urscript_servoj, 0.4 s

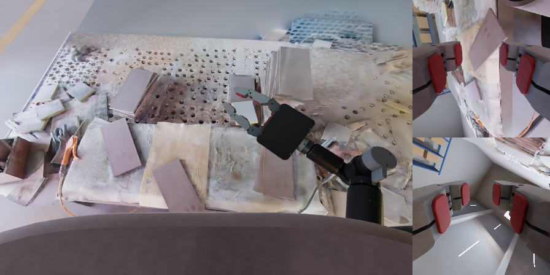R joints -90 121 -66 97 64 -74 -125, 517 -84 273, 66 75 0, -67 58 -46, 46. L joints -8 -83 144 -78 153 69 -34, 57 140 130, 81 -26 -53, -51 16 -85, 70. Torso joints 188. Base. Camera 79 -3 805, 47 1 -88, 0 -100 -1
servoj([-1.5633, 2.1097, -1.1445, 1.6998, 1.1092, -1.2876, -2.1798]) # right
rq_move(143) # right
servoj([-0.1480, -1.4573, 2.5143, -1.3546, 2.6767, 1.2116, -0.6008]) # left
rq_move(86) # left
set_torso([0.188])
set_base([0.000, 0.000, 0.0000])

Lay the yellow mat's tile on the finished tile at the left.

rq_move(134) # right
set_base([-0.001, -0.010, -0.0385])
